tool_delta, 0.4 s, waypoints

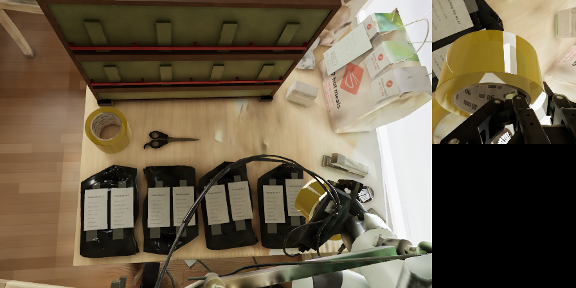R 383 729 94, 7 80 60, 30 -59 75, 23. Camera 899, 13 96 26, 99 -13 0

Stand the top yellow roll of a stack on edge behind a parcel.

R533546542484513560484
